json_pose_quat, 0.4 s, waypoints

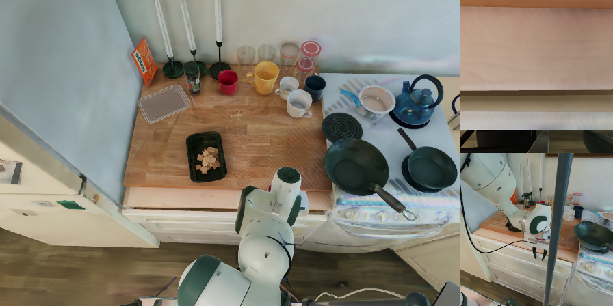R 376 -255 -30, -19 0 -98, 0 -100 0, 39. Camera 107 -83 1108, 45 0 -89, -1 -100 -1
{"arm": {"position": [0.376, -0.255, -0.030], "rotation": [0.000, 0.996, -0.001, -0.093], "gripper": 0.039}}

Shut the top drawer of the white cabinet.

{"arm": {"position": [0.396, -0.249, -0.029], "rotation": [-0.001, 0.996, 0.000, -0.090]}}
